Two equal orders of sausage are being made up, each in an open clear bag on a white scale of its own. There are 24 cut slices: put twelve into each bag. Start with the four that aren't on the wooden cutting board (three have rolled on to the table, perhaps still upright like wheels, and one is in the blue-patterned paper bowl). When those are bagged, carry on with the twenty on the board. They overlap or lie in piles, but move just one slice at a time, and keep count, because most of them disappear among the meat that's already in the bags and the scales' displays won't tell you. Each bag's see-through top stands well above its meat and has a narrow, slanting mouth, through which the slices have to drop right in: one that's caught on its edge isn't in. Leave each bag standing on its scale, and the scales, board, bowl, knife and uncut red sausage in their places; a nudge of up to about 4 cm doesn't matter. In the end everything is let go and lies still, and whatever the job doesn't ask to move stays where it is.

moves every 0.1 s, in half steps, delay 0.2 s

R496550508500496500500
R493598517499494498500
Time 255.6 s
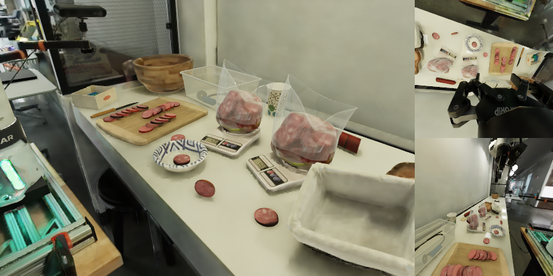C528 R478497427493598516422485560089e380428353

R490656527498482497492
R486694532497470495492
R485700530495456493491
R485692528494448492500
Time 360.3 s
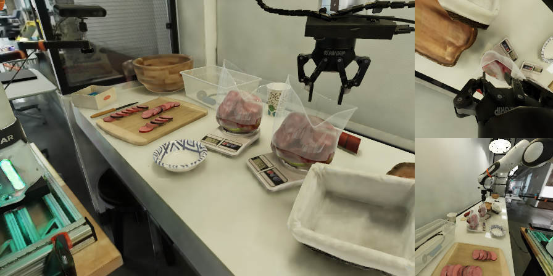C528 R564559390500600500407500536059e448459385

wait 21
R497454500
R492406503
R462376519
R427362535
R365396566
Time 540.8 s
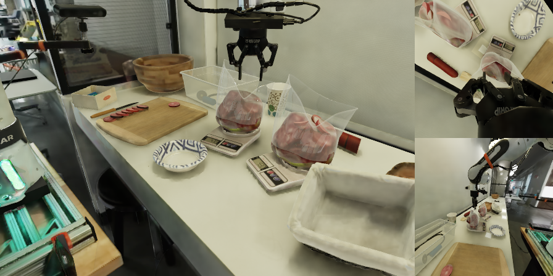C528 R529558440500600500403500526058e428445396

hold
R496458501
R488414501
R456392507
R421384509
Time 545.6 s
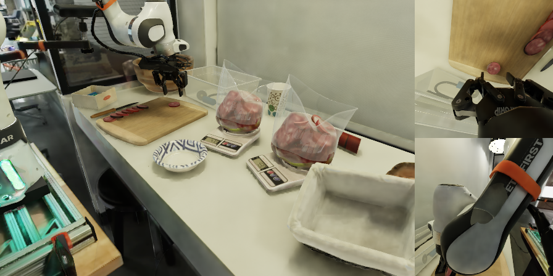C528 R461591508506598516406500535067e413453421

R502544513500516500500
R503540515502512499500
R506532515503510498500
R508524514505510497500
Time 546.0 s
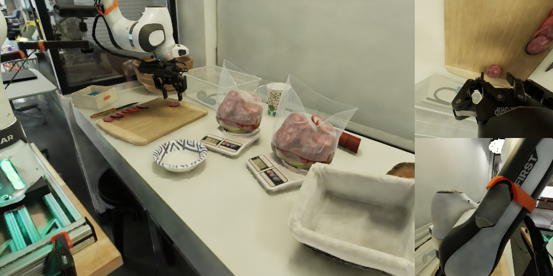C528 R460597508506599514409500541067e413456424

R508520511505508497500
R507518510505506497500
R507514510506504498500
R506512508506502498500
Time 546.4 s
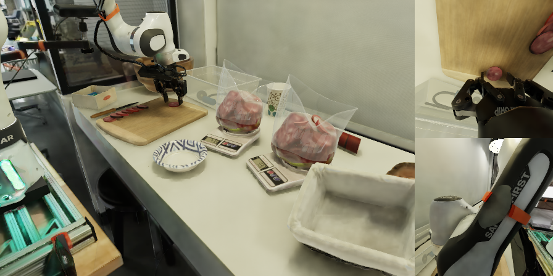C528 R461601508507599513410500544067e413459426

R504510509506502498500
R504508509506502498500
R504508509506502498500
R503508508506502498500
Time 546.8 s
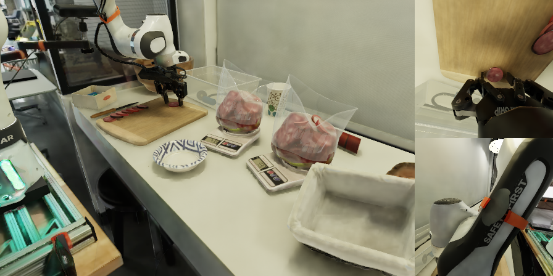C528 R461602509507599513410501544067e413460427

R503508508506502498500
R503506508
R503506508
R503506508
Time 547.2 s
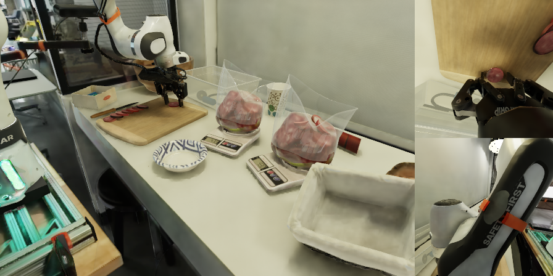C528 R461603509507599513410501544067e414460427

R503506508
R501506504
R498506501
R497506500
R496506498
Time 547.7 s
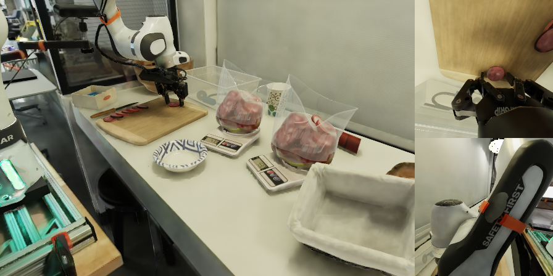C528 R462603510508598515411501545068e414461427

R496506498
R496506498
R495506496
R495496496
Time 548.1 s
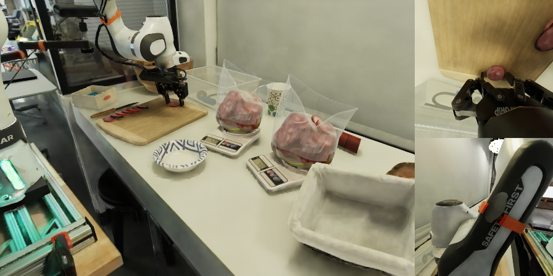C528 R462603510508598516411500546068e414461427

R495488496
R495488496
R495488496
R495488496
R495488496
R495488496
R497488495
R499488496
R500490493
R499494491
R499496491
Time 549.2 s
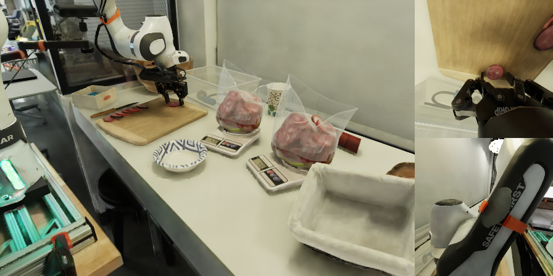C528 R462602511509598516411500546068e413461427

R499500491
R501500494
hold
hold
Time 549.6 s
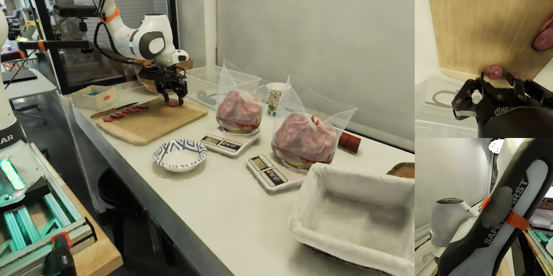C528 R461601510508598516411500545068e413460427

hold
hold
hold
R500500503498500501460
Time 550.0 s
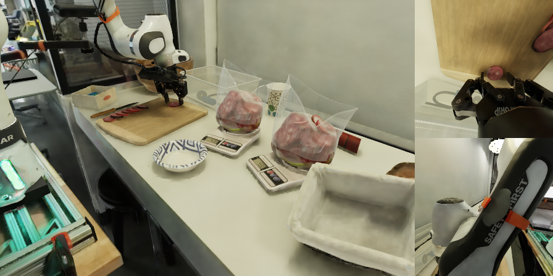C528 R461601509508598516411500545068e413460427

R500500503500500500460
R502484503500500500460
R502468503500500500460
R511432492500500500460
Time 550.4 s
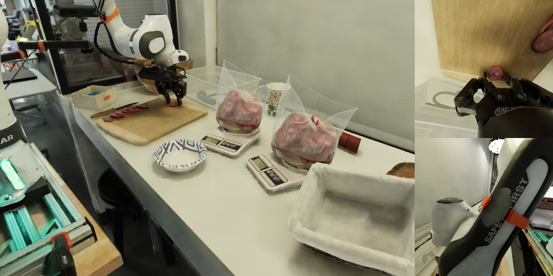C528 R461601509508599515411500545050e413459426

R522402479500500500460
R539398458500500500460
R550406435
R544432434
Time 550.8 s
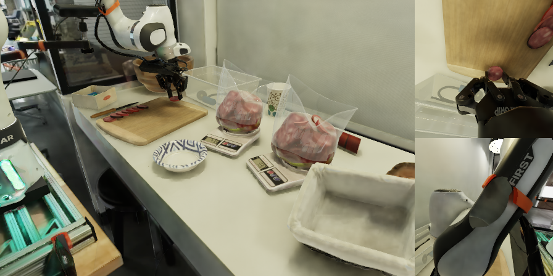C528 R464593509508598516411500545046e412455423

R533458443
R512482465
R497496482
R493504493
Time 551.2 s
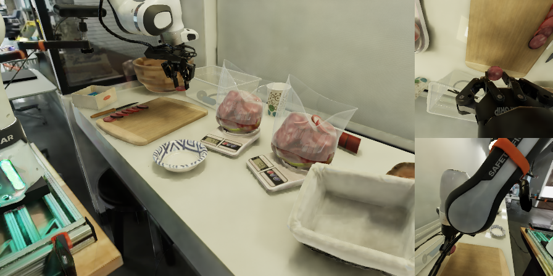C528 R472581501508598516411500546046e413448415

R493504497
R496502501
R497502502
R497502502
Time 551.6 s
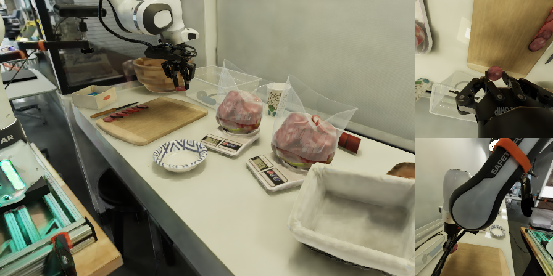C528 R471581500507599515411500546046e413447414

R497500502
hold
hold
hold
hold
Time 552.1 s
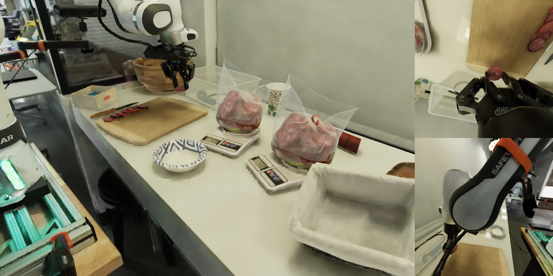C528 R471581500507599515411499545046e413447414

hold
R518464456
R533428408499498498490
R555386359496496501490
R567356325494492502490
R571346323489490505490
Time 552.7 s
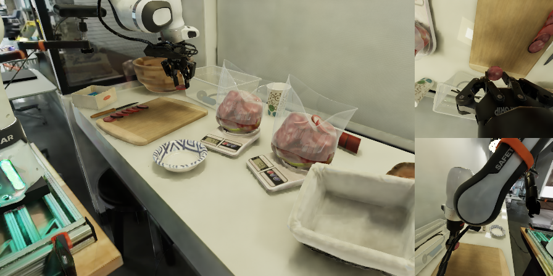C528 R473577495508598515411500545046e412444409

R567350335487486506490
R569360358487484506490
R576372378487482506490
R595388391486482508490
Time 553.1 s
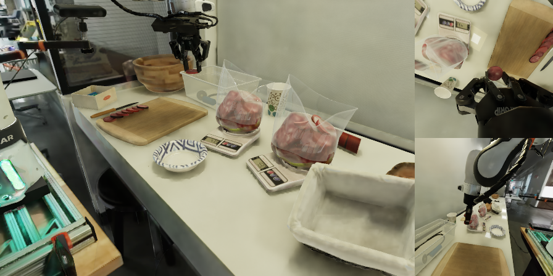C528 R486556471506599512409501541046e408434392

R617398403485484506490
R647434411485484506490
R669468417485486506490
R677520431485488506490
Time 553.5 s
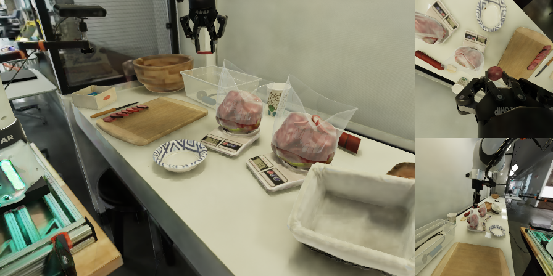C528 R499538453503600508406501533046e406431383

R678560448486490508490
R646594478490492507490
R614612503493494507490
R568614520496496505490
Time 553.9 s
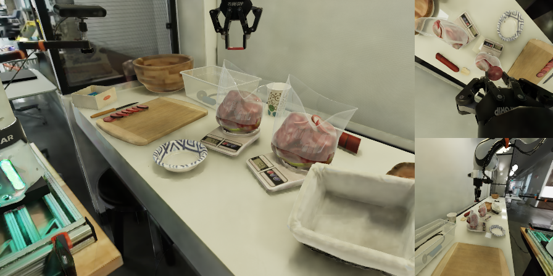C528 R518535440503600503404502528046e414434385

R538610530
R519590531
R508572526
R508536521
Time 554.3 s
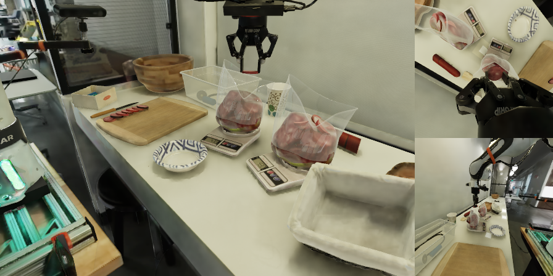C528 R528553438500600498403500526046e426442394

R507508517
R509496513504502499514
R509494513504502499512
R509496513504502499512
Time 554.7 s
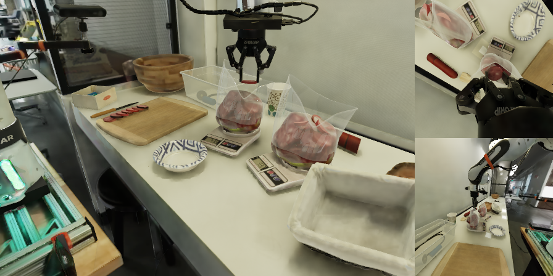C528 R528559439500600498403500526046e428445397

R509498513504502499505
R508500511
R508500511
R507500507
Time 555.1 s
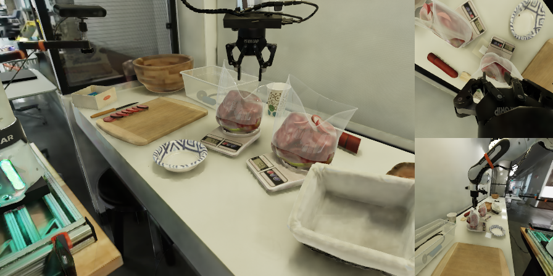C528 R528559440500600499403500526058e428445396

R506502505
R505502504
R504504502
R504506502
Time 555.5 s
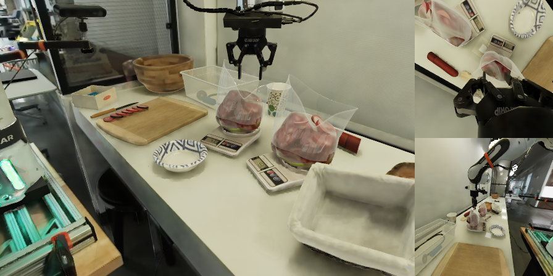C528 R529558441500600500404500527058e428445396

R503506500
R503506500
R503504500
hold
hold
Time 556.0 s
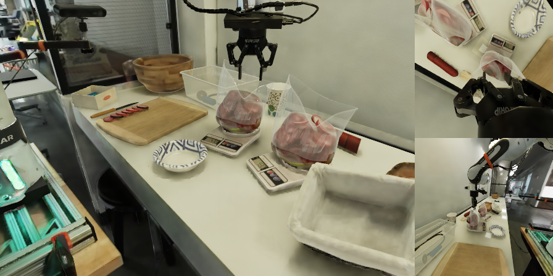C528 R529559441500600500404500526058e428445397

hold
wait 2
R494448502
R488398504
R453368521
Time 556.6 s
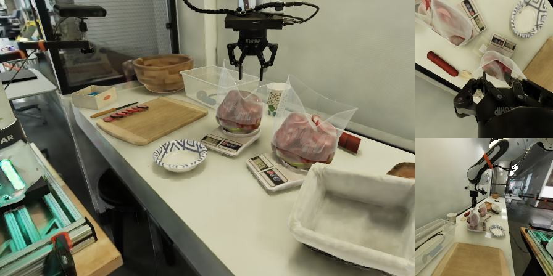C528 R530559441501600500404501526058e428445397

R415354533
R356394560497504502500
R308438579495508503500
R286498582498516504500
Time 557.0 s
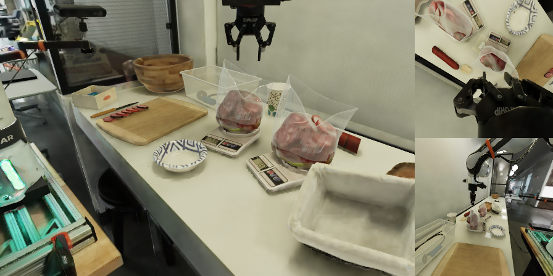C528 R526543448501600503403500525058e423441394

R285536576498522504500
R307570560501530502500
R329590549503534498500
R346608542505538497500
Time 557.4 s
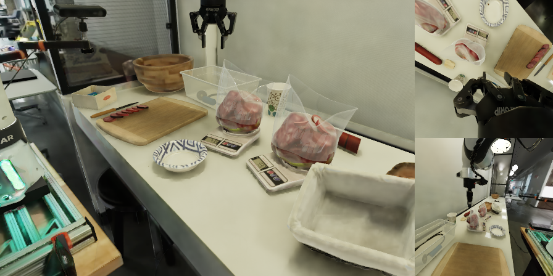C528 R499540465498600504405497530058e412435392

R352616541508540497500
R353614545509540499505
R355610551510540500505
R354608557510538500506
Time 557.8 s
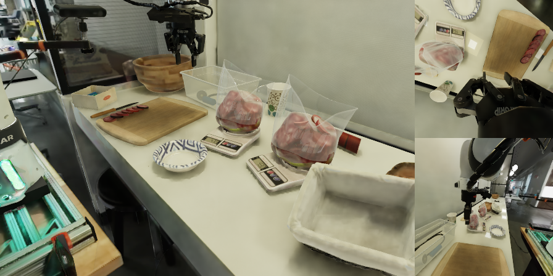C528 R477556476500600507411496546059e407434394

R356606560508536501500
R357606562507532503500
R360606562507528503500
R371602559504520502500
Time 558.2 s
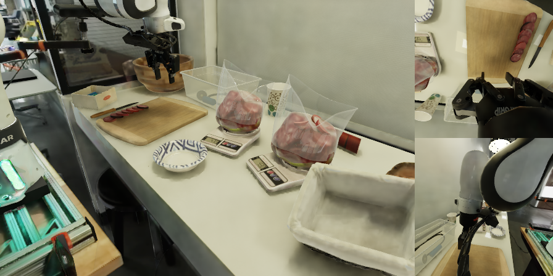C528 R455572487501599513420493559065e405436401

R378596557503514500500
R408574543500510500500
R434554532500506500500
R476522515
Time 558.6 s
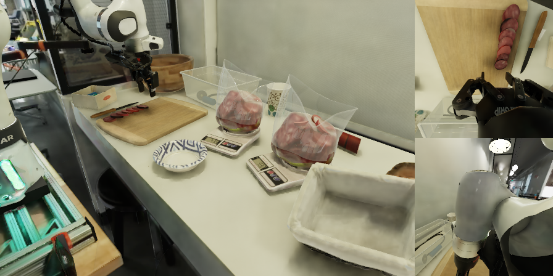C528 R438586495501599515424491565065e403441411

R507496500
R515488494
R511486492
R503488490
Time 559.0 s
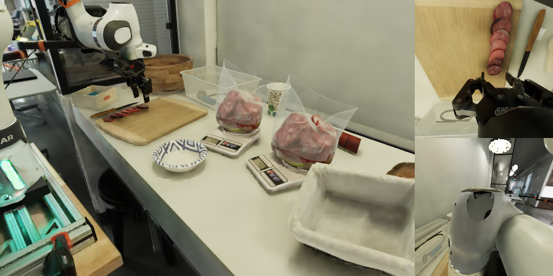C528 R431592499502599515425491566065e401445416

R496490491
R493490490
R493490490
R493490490
R495492489
R494494487
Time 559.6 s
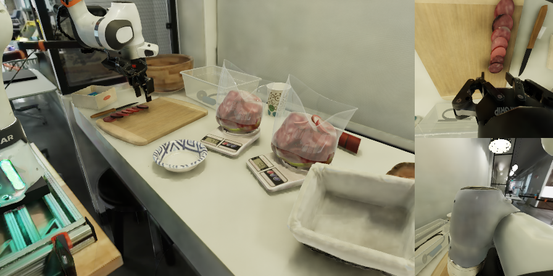C528 R433591500502599515426491567065e402445416

R494496487
R495498489
R495500493
hold
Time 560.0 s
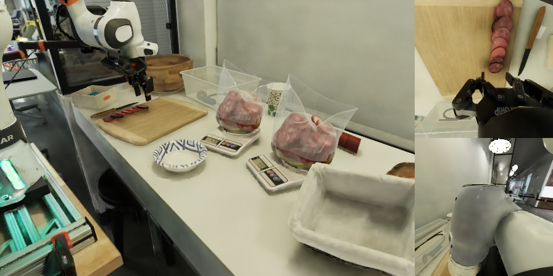C528 R432591499502599515426491567065e402444415

hold
hold
hold
hold
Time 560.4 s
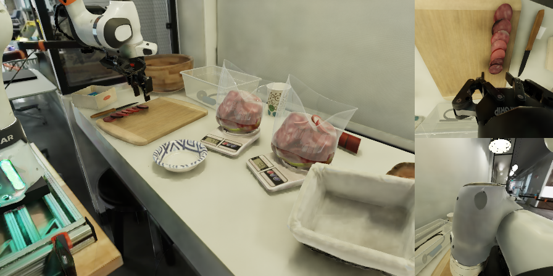C528 R432590498502599515426491567065e402444415

R499516508497500500500
R493532515494500499500
R491544519489500498500
R490554527486500498500
R495556531485500496500
R503554532487500495500
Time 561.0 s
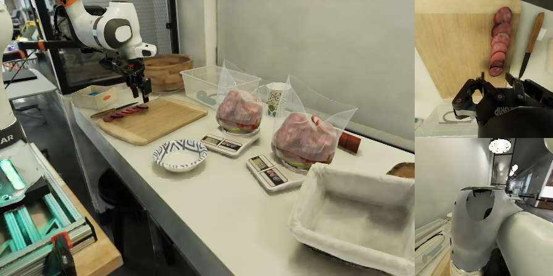C528 R430592497501599511426493567065e401445416

R510544527489500495500
R513536522492500496500
R514526520495500496500
R513518518
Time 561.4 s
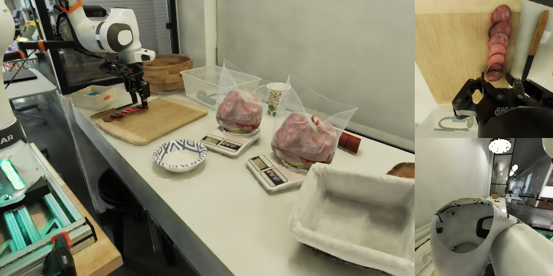C528 R428598499502600505426498568065e400448421

R512514516
R510512517
R509512516
R506512515
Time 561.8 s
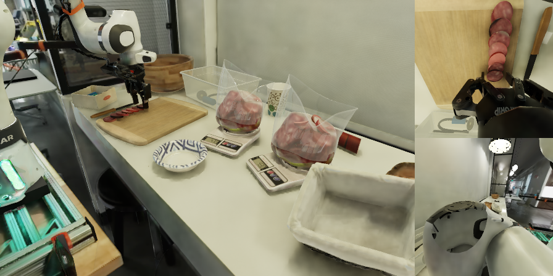C528 R429599499502600504426499568065e400450422

R502512510
R502508506
R501504502
hold
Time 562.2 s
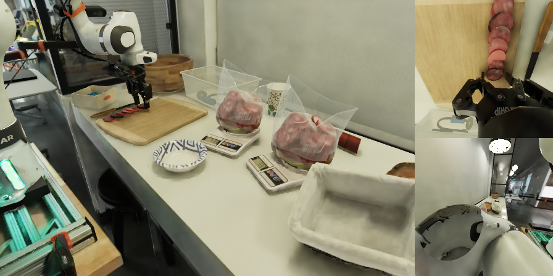C528 R429600501503600503426500567065e400451424

R502496499
R499494498
R499496498
R498496497
